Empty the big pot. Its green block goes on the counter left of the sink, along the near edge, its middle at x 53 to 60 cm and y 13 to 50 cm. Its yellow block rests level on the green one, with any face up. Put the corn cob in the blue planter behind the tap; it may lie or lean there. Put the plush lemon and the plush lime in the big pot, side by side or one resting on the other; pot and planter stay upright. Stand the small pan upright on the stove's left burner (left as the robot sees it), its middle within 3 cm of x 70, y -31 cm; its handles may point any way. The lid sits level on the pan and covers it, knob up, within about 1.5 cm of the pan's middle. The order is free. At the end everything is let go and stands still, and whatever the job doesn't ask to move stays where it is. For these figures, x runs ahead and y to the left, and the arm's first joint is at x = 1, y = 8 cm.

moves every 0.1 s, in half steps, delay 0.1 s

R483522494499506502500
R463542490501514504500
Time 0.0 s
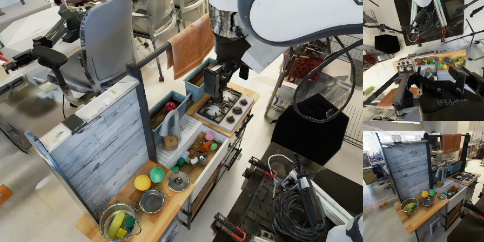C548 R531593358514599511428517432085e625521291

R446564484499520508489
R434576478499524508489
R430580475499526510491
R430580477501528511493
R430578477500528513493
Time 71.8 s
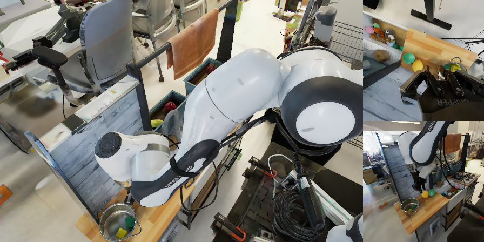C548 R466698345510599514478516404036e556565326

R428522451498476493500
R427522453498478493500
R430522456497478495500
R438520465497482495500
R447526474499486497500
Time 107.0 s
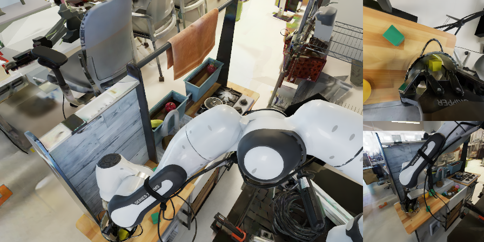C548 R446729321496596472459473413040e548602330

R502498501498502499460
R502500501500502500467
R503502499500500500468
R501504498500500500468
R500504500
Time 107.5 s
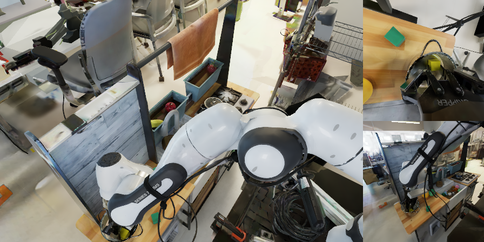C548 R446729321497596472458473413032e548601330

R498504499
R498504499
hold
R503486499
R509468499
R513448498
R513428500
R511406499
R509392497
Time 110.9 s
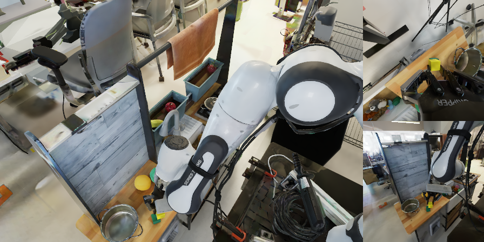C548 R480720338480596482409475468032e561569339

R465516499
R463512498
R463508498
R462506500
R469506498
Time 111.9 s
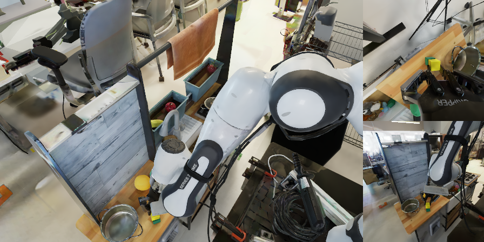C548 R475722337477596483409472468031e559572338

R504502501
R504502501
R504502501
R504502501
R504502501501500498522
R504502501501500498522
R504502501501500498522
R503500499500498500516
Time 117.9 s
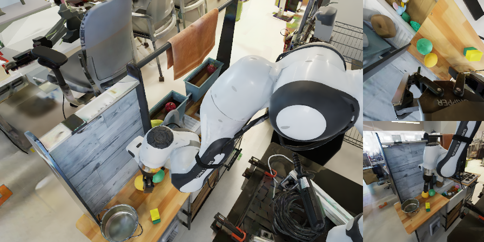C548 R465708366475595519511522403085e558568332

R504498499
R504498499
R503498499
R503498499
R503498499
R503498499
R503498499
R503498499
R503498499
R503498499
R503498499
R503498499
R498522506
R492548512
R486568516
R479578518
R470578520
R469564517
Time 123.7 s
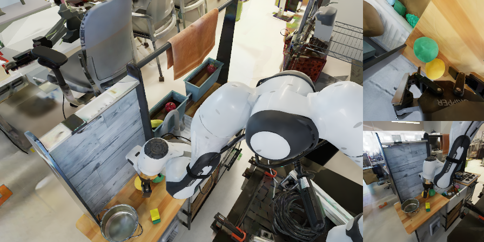C548 R461727371476595519511522403085e552586335

hold
R500500500500500500460
R499500502500500500460
R499500502500500500460
R499500502500500500460
R499500502500500500460
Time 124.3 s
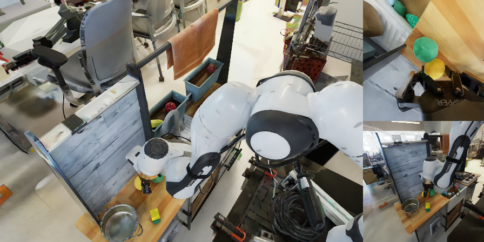C548 R461727371476595519511522403059e552586335

R500500500500500500460
R500502500500500500460
R500502500500500500460
R500502500500500500460
hold
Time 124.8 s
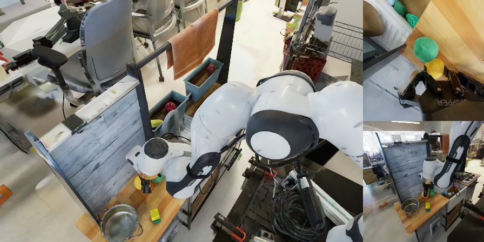C548 R461726371476595519511522403050e553585335

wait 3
R504478493
R507454485
R520422465
R534396448
R539384427498504499490
R543382415498508499490
R525406418497522503490
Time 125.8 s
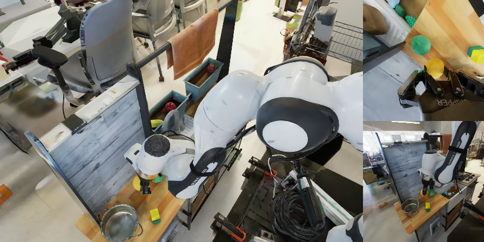C548 R463715363475595517511521403050e554575331

R508432425494536504490
R487460432493546508490
R468480437491552510490
R454490441491554510490
R447494443491554510490
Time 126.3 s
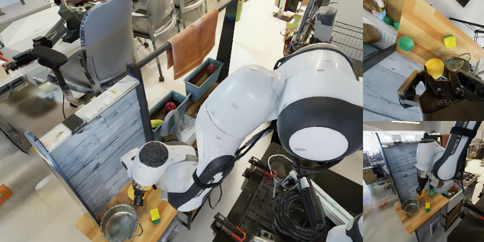C548 R460704346474595517486514402050e554564319

R437492448491554510490
R430494450492554510490
R427500453492552512490
R427508453492552512490
R429534460492548510490
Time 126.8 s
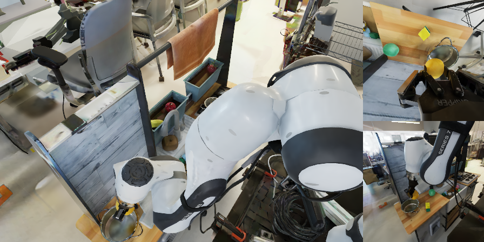C548 R452702335473595517458505409050e551565310

R433556467495542509490
R444580486498528506490
R456592500501516503490
R465590511504510501490
R467570517503506503490
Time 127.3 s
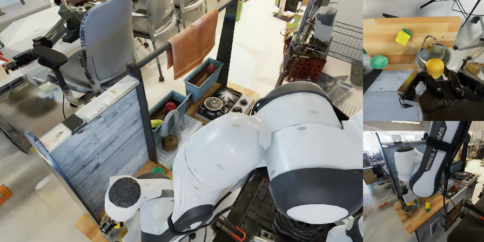C548 R446710327474595518441499419050e547573304

R465556516505504504490
R465544511504502506490
R465538510503502505490
R470530509503502505490
R470528509
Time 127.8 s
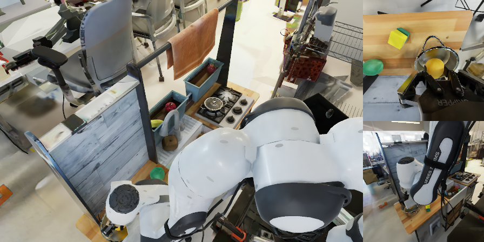C548 R445719329475595519440500420050e544582305

R472526510
R473526512
R473528512
R473530512
R475524511
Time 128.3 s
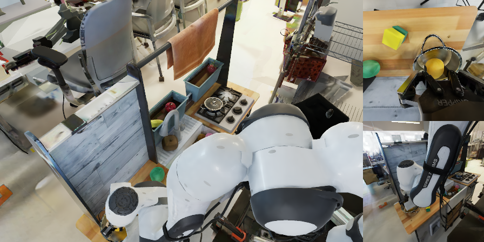C548 R443722329474595519440500420050e543585305

R478518510
R478514510
R479510508
R480508508
R482510509
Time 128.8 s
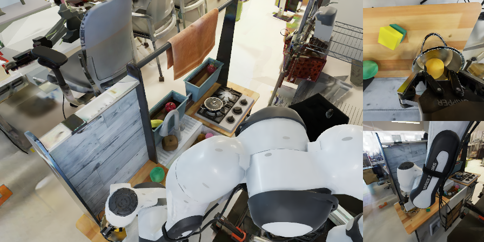C548 R443724330474595519440500420050e542587305

R485510508
R488508504
R493506502
hold
hold
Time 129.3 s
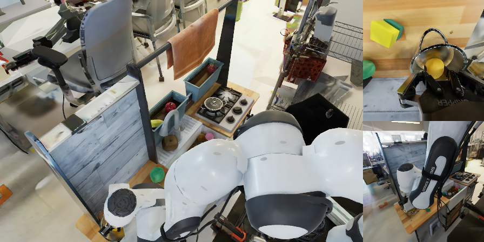C548 R441726331473594520440500420050e542590305

R500496500
R503496499
R503496499
R503496499
R503496499
R503496499
R503496499
R503496499
R503496499
R503496499
R504496499
R504496499
R504498499
R504498499
R504500499
R504500499
R504500499501500498518
R504500499501500498518
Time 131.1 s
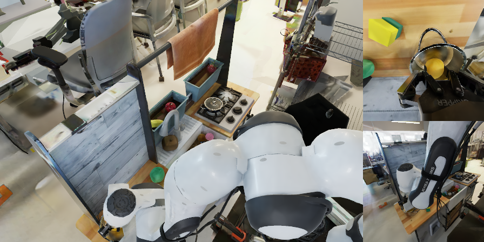C548 R440725331473594520440500420050e542590305

R504500499501500498518
R504500499500500500512
hold
hold
hold
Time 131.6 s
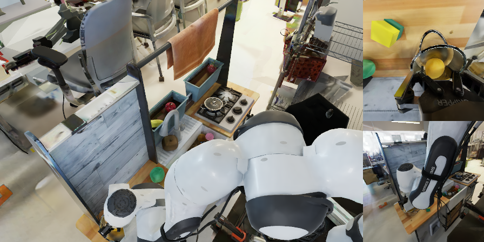C548 R441725331473594520440500420068e542589305

hold
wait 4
R508476496
R518454491
R523424489
R525402487
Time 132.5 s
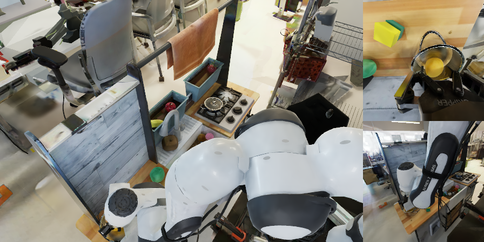C548 R441723330472594520440499420068e543586304

R539392515499500496500
R557392544496500492500
R574424569496500488511
R581454581494496487511
R580478577494494487509
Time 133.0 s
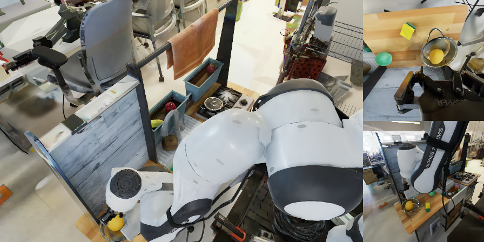C548 R448705338474594520437499422079e548571307

R559494551493494489500
R552496547494492492506
R550494546494492492506
R553492557492492491500
R541490549494492494500
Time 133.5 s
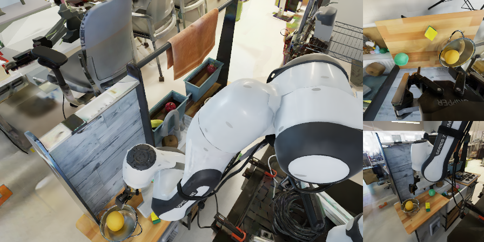C548 R459704349478596518437500422085e552565315

R543488554494492494500
R546488557494492492500
R553488562492492491500
R541488549494494492500
R541490554492494491500
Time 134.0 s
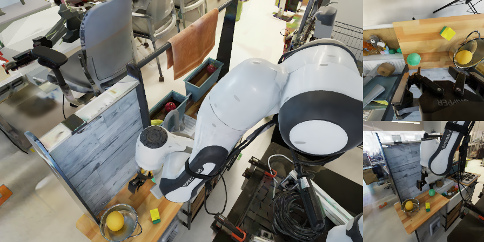C548 R468704361481597515437500422085e557562324

R539492549492494491500
R535494547492494493500
R532494544494494494500
R524494535493494496500
R515500524495494496500
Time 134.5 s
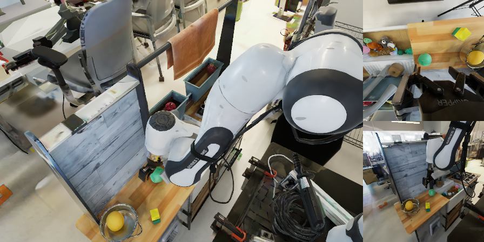C548 R476704372485598513437501422085e561561331

R508506515495494496500
R503510511494494498500
R501512511494494498500
R498516512494496498500
R498518514496496499500
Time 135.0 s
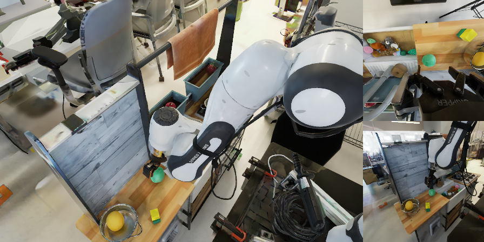C548 R479704374486598512438501422085e562561333

R495522515496496499500
R492520512496494499500
R490516511496494501500
R485512512496496501500
R482510509
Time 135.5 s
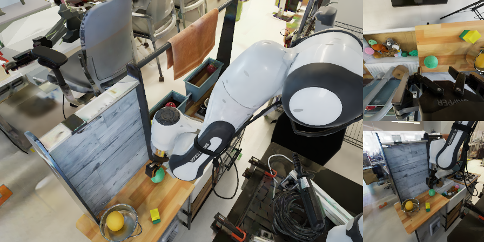C548 R481706375487598512438502422085e563562334

R480508508
R481508506497494501500
R482508509
R487508508
R492506506
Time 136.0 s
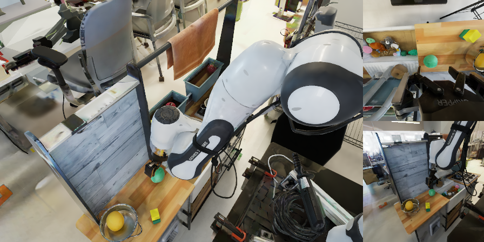C548 R479706376487599511439500421085e563563335

R495504503
hold
hold
R503496499
R503496499
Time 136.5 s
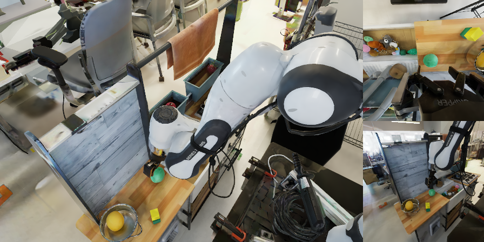C548 R478707377486599510440500420085e562565336

R503496499
R503496499
R503496499
R503496499
R503496499
R503496499
R503496499
R503496499
R503496499
R503498499
R504498499
R504498499
R504500499
R501526503
R497552508
R492572510
R487584515
R477582518
R471568518
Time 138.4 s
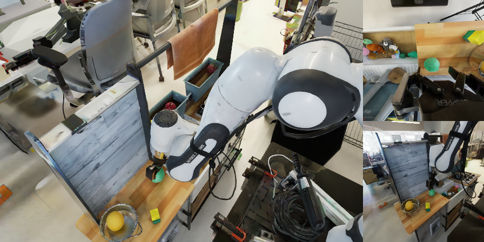C548 R480715376489599509440501420085e560568337

R470558520503500505500
R470550520503500505500
R473544518503500505500
R473542517503500505500
R475540517503500505500
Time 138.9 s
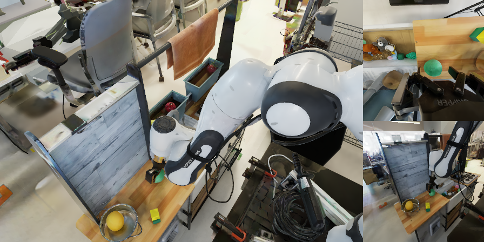C548 R479720377489599509440500420085e558574338

R476540515504500506500
R478540516504500506500
R479536514504500506500
R479530514503500505500
R480524515503500505500
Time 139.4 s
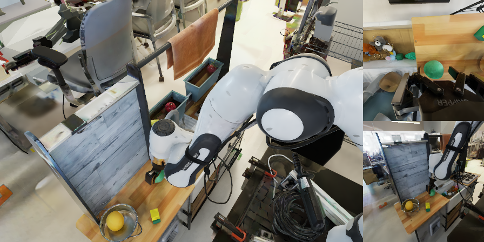C548 R478724377489599509440501420085e557577339

R481520513503500505500
R483520513503500505500
R484520511
R486518510
R489516507
